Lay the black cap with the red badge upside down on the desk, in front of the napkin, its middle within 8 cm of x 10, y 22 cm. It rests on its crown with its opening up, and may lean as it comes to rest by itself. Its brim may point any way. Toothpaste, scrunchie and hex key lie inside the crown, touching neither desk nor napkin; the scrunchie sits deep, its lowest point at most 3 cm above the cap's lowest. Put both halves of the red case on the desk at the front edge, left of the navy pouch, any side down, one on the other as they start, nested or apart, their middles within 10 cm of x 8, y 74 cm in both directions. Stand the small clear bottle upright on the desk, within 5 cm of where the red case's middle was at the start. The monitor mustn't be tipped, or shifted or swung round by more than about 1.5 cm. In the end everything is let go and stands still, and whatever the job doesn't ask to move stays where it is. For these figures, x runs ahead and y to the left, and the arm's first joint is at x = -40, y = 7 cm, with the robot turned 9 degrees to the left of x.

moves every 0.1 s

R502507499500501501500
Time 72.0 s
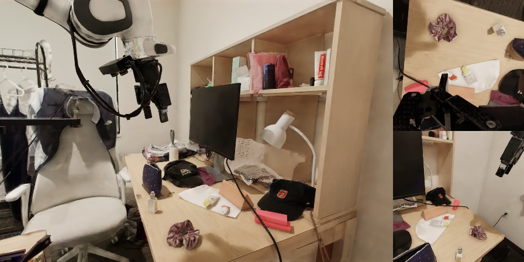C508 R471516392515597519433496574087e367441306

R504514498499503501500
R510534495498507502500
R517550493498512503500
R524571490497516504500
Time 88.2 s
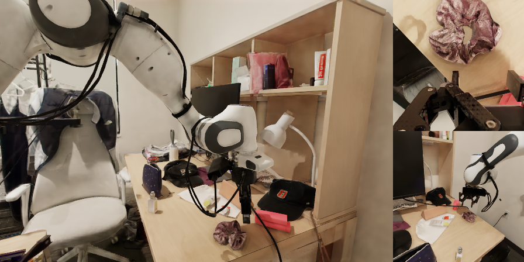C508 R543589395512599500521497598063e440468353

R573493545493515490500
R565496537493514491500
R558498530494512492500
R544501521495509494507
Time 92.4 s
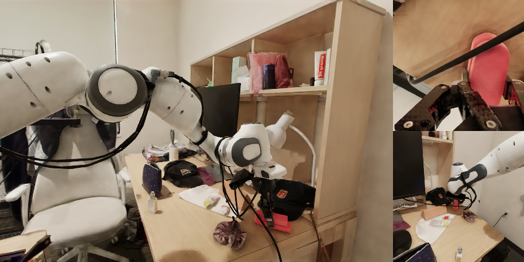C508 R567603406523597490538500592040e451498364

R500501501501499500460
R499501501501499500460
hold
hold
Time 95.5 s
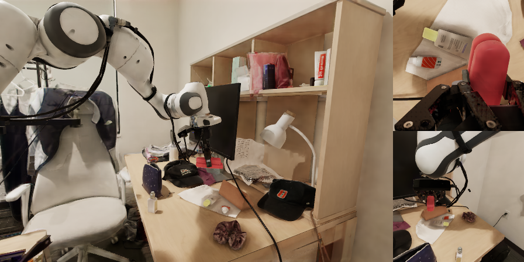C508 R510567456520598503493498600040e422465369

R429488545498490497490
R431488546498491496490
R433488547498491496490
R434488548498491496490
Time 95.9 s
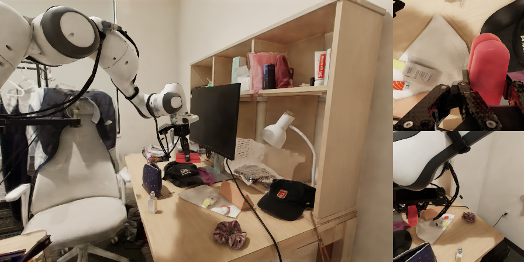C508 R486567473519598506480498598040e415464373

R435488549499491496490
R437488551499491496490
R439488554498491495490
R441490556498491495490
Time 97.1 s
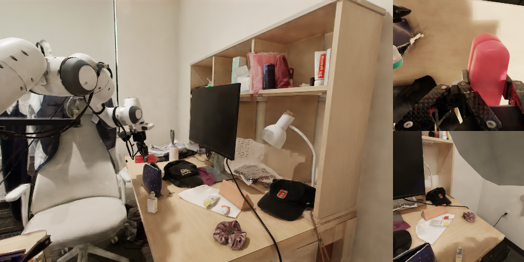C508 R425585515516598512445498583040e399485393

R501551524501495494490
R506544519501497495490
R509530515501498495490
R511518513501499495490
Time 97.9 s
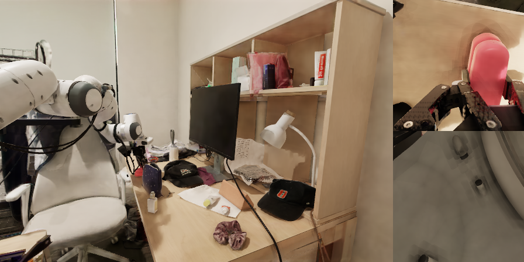C508 R423602519516598514442498581039e399498398

R510502505500500495490
R510502505500500495490
R510502504500500495524
R509501504500500495524
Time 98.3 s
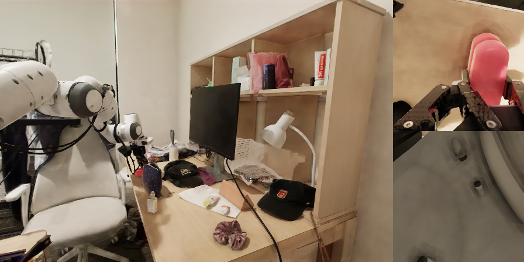C508 R424603519517598514441498581042e399499398

R508501503500501496524
R506499503500501497518
R504496503500502498508
R502494502
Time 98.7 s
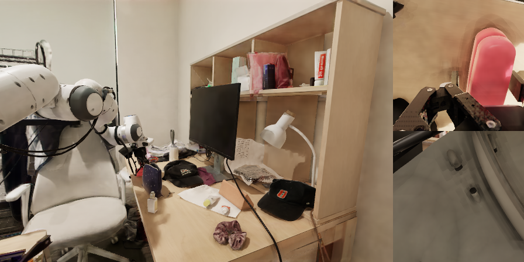C508 R426604521519597515441500581064e399501399

R500494500
R499496497
R499498496
R500500496
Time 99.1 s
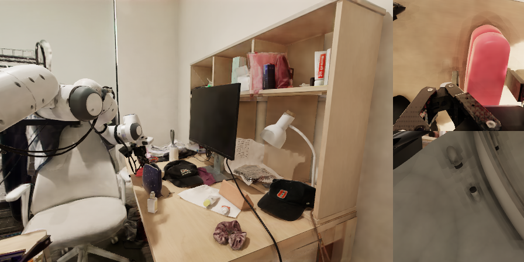C508 R426603521520597514442500581063e399502399

R500500497
R500499497
R500499498
R500499498
R500499498
R500499498
R499499498
R500499498
R500499498
R499499498
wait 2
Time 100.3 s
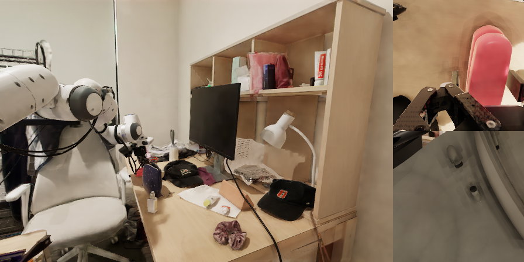C508 R426603521520597514442500581063e399501399

hold
hold
hold
hold
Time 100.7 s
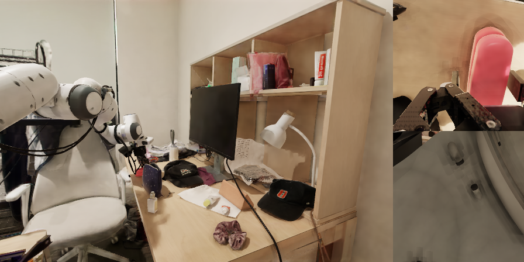C508 R426603520520597513442501581063e399501399

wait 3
R500493502
R500485502
R501465500
R501447497
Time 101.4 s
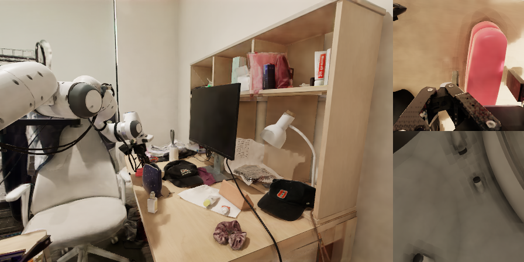C508 R426598521520597515442500581063e398498398

R502431486499505500500
R504422476499509501500
R506427461498513501500
R509436448498515502500
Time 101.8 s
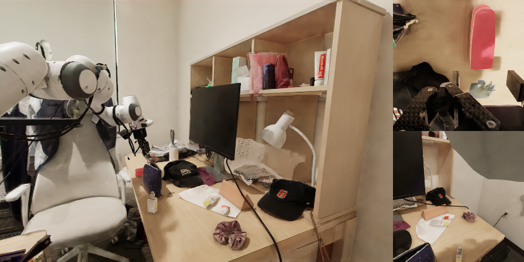C508 R429576517523596513449500586063e398483392

R513454428498519502500
R516467413498522501500
R518481401499523501500
R518489397500523501500
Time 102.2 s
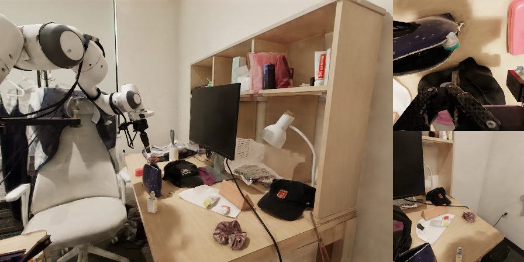C508 R436565495525597505468503595063e397464379

R518495396502522500493
R517497397502521499493
R517498399503520498495
R517498402503520498500
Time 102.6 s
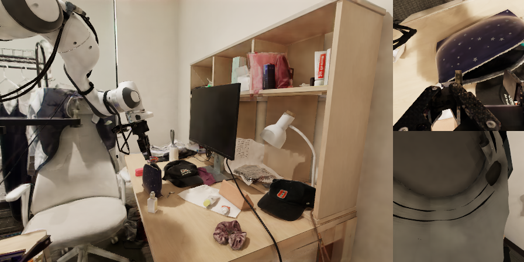C508 R445565464527596498491505599056e396450363

R518502406504522498500
R519505410504523497500
R517514424505519497500
R515522439505515497500
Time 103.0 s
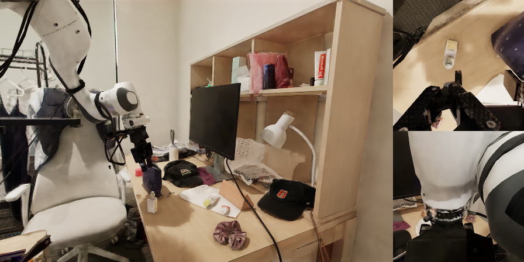C508 R451569435528596492513505599056e396443348

R511530460505512497500
R509536476504511497500
R508530492504508497493
R509523502503506497493
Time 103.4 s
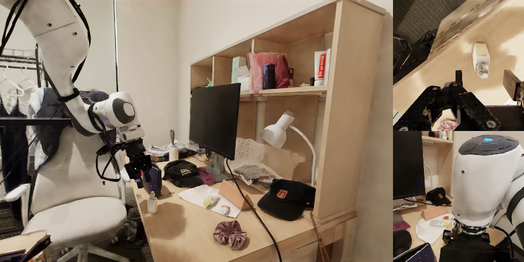C508 R452579422528595490524503597052e397442345

R510514510503503498494
R511507514502502498500
R512502516502500498500
R512500516502500498500
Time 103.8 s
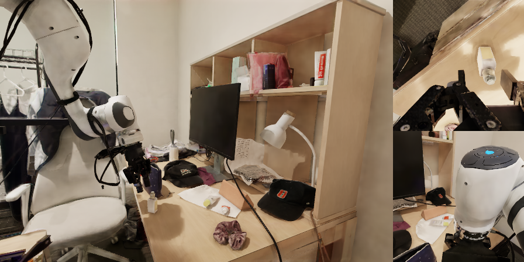C508 R452582421528595490526503596049e397443347

R512500517502500498500
R512500517502500498500
R512500515
R510501512
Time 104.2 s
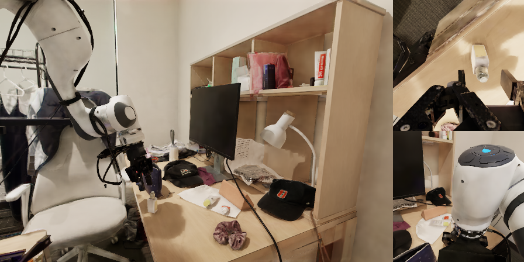C508 R453581424529595491526501596049e397443348

R507502507
R503502504
hold
hold
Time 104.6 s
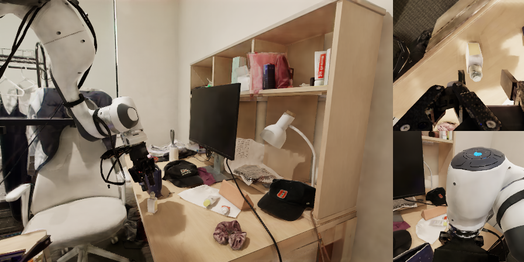C508 R455582426530595491526501596049e398444350

R498498499
R498498498
R498498498
R498498498
R498498498
R498498498
R498498498
R498498498
R498498498
R498498498
R498499498
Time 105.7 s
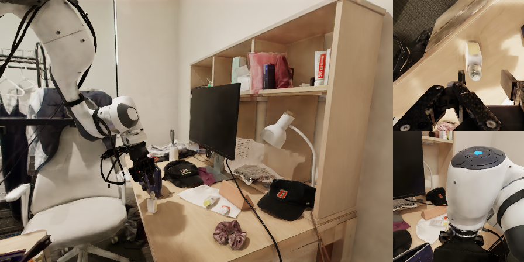C508 R455582426530595491526500596049e398444350

R498499498
R499500498
hold
hold
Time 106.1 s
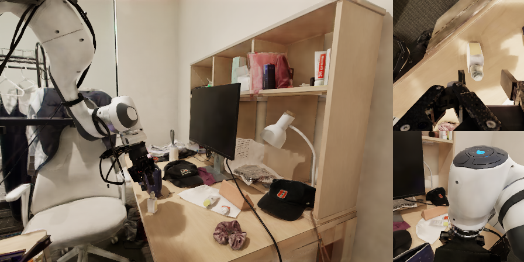C508 R454582425530595491526500596049e398444350

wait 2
R502508499
R504516498
R508528496
R512538496
R514542497
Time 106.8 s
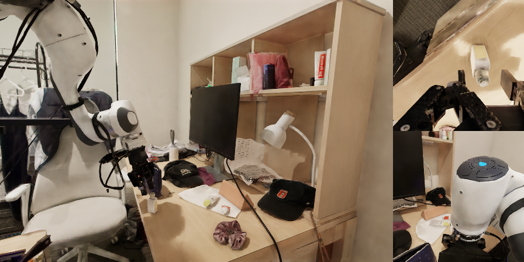C508 R455587423530595491526501597049e399445352

R514541499
R512534502
R511526504
R510516506
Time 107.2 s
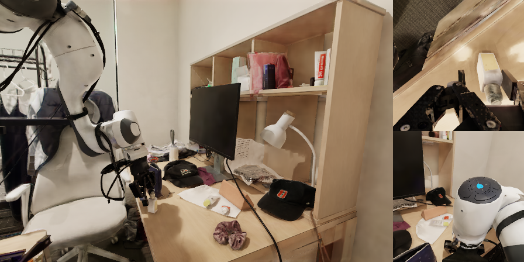C508 R456595421529595491526501597049e401448357

R510510507
R510507508
R509506507
R509506507501500499460
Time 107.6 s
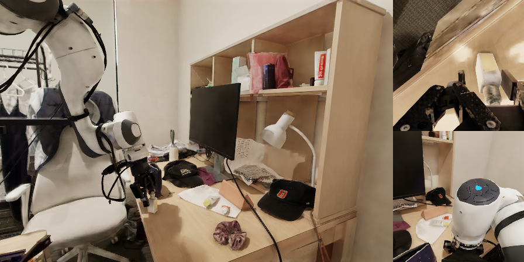C508 R457596422529595491526501597048e402449358

R508506506501500499460
R506506504500500499460
R503504502500500500463
R501502501500500500473
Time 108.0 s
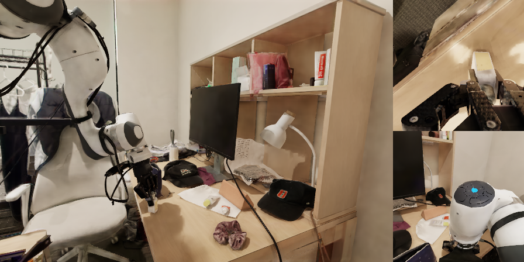C508 R459597424530595492526500597023e402450360

R499501500500500500477
R499501499500500500477
R499501499500500500477
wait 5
R497494499
R496487500
R494471500
R491456501
R494448500
R496445498
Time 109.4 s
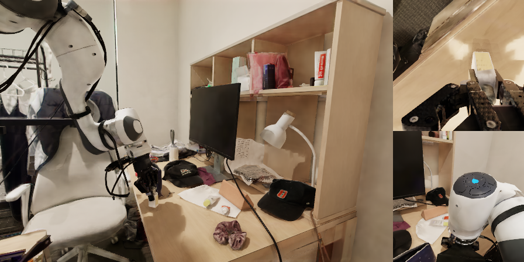C508 R460590425532595493527499596022e401448357

R510453493
R523463488499499503490
R548473483498498503490
R568480480498497503490
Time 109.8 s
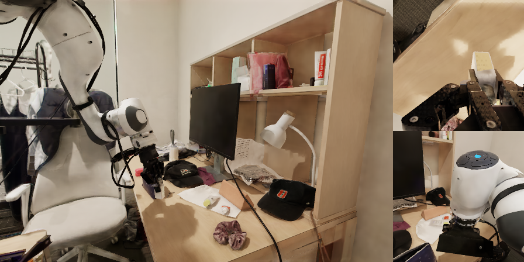C508 R469582423532594493526498596022e402445352

R583484479498497503490
R590489481499496503490
R593494486499496502490
R594497489500495502490
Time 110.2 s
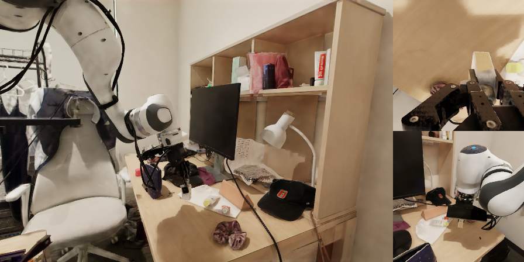C508 R496579415532595492525500597022e410448353

R594499492500495502490
R595499493500495502490
R595499495501495502490
R595498496501495502490
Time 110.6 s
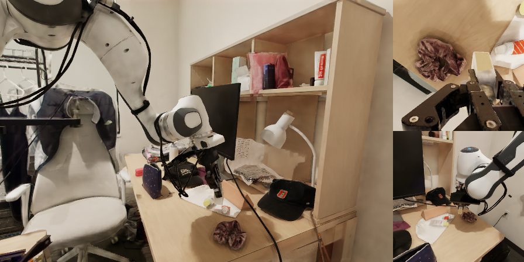C508 R525580409533594493522500597022e422457358

R595498496501495503490
R595498495500496503490
R592499497501495504490
R590500498501495504490
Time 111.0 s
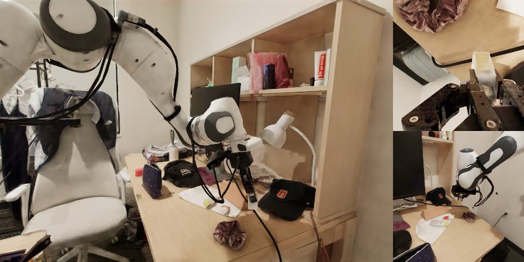C508 R553581404533594492520501598022e436469359

R577503502502495504490
R566505504502496503490
R547512509502496503490
R532518512503496503490
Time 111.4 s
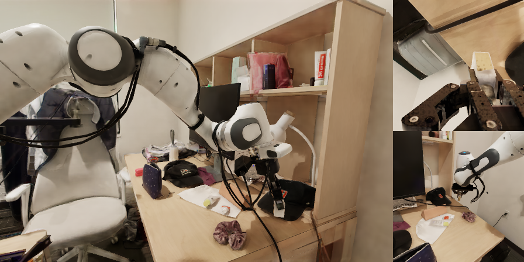C508 R571585401533594492519502598022e448484359

R519524514503497503490
R511527514503497504490
R506520512503497504490
R504513512503497503490
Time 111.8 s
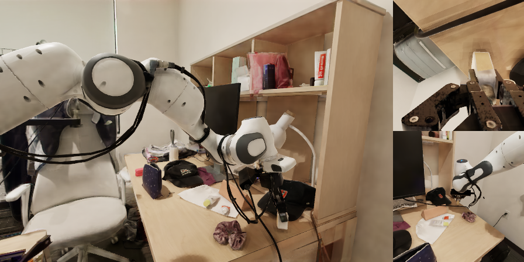C508 R574595402533594491518503598022e452493360

R503504511504497503490
R502500510504498503490
R499500509504498503490
R498500509504498503490
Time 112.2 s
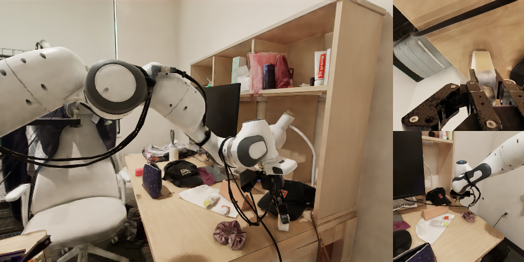C508 R576597402533594491518503598022e453496360

R497499509504498503490
R497499509504498503490
R497499509504498503526
R497499509504498503526
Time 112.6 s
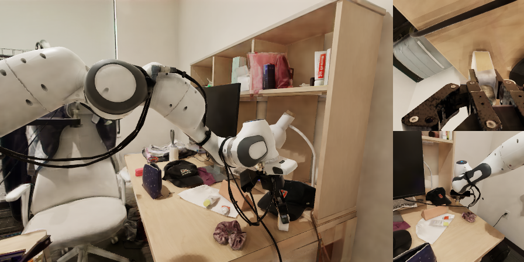C508 R576598403533594493518502598026e453496360

R497499508503498503526
R499497505502498502518
R501494502500499501508
R501493499
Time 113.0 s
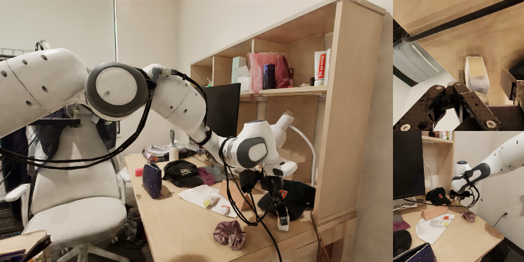C508 R575598405531595495516499599048e453497360

R500494499
R499497499
R499499498
R499500498
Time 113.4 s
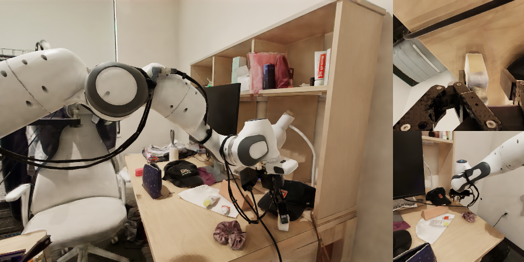C508 R575597405530595495516500599048e453497360

hold
hold
hold
R497493499500500500518
R495487499500500500518
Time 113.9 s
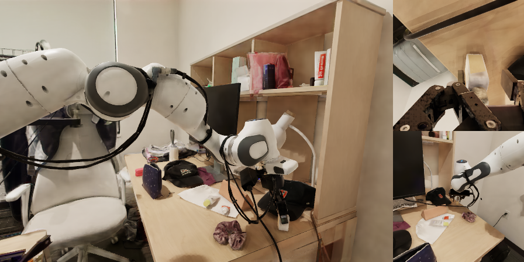C508 R575597405530595495516500599055e453497360

R493472499500500500537
R490458498500500500527
R487448499500500500519
R484444499499500501510
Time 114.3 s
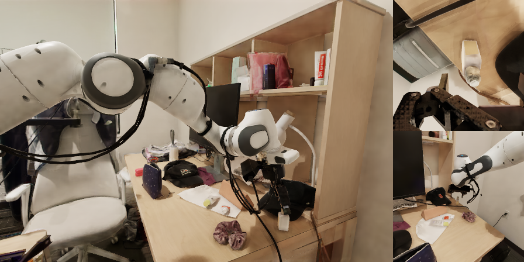C508 R576587406532595496516499599087e452492359

R482456505505503502500
R483470511511507502500
R483489527525514503500
R485502541537521504500
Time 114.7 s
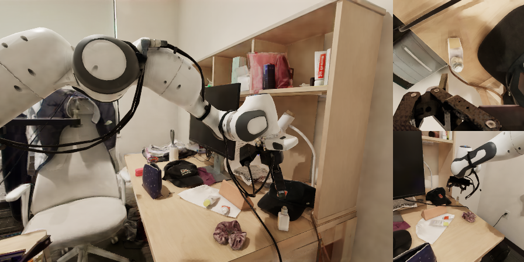C508 R574577410530595504520490597087e450486358

R488508546543525503500
R491511544544527503500
R492514535534522502500
R494518529525517502500
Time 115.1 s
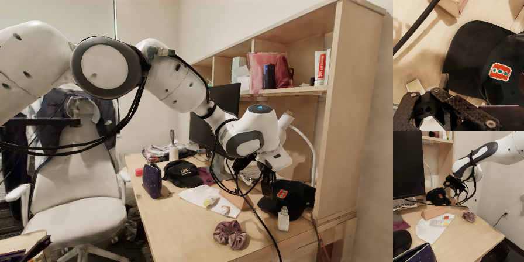C508 R572581425530587540544450575087e453486353

R498527521514511501500
R502534516507506500500
R504532510503504499500
R508525508502503498500
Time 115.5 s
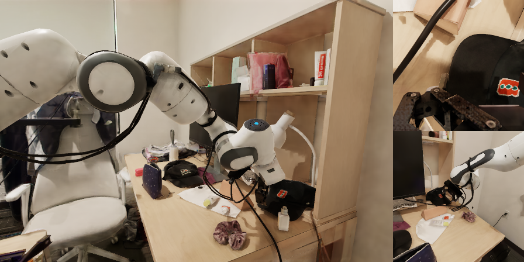C508 R570590429530584544549446569087e455490353

R509514506502503498500
R508505505502503498500
R507500505502502498500
R505499505502502498500
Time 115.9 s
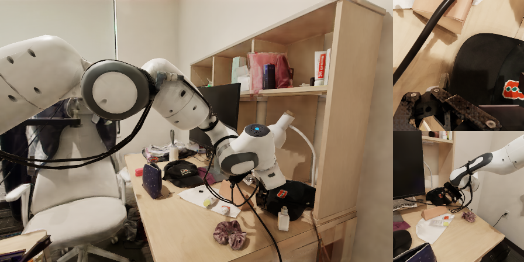C508 R571593430531584545549446568087e456494353

R504499504501502498500
R503500504501502498500
R503501503
R502501502
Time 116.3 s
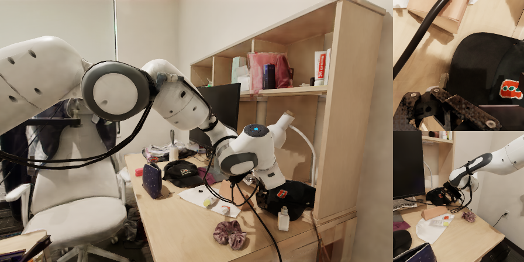C508 R572592430532583545549445568087e456494353

R501501501
hold
hold
hold
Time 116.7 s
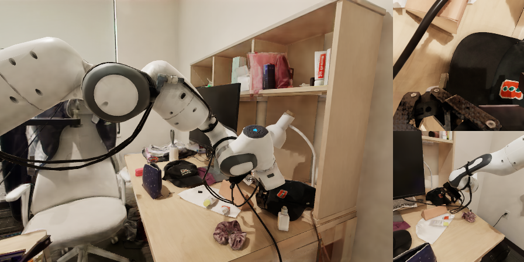C508 R572593431533583545548444567087e456494354

hold
hold
hold
R499503500499498501500
R499506501497495502500
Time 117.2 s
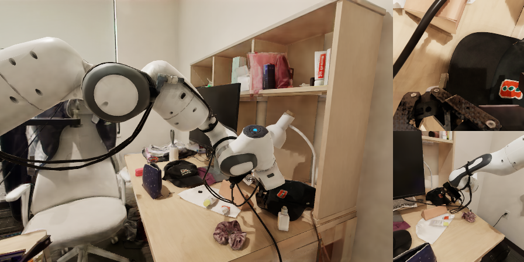C508 R572593431533583545549444567087e456494354

R498509501496492503500
R498511500495490503500
R500512498495491502500
R501513496495493501500
